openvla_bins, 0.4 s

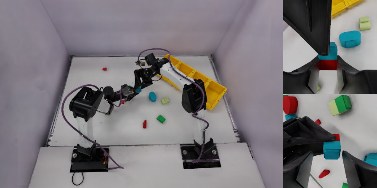R -17 -44 977, -65 36 67, 67 -13 73, 54. L -35 -19 998, 91 -33 24, 38 90 -20, 31. Camera 931, 1 -51 -86

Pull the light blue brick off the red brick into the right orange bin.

128 129 128 127 127 127 146 128 128 128 128 128 128 0
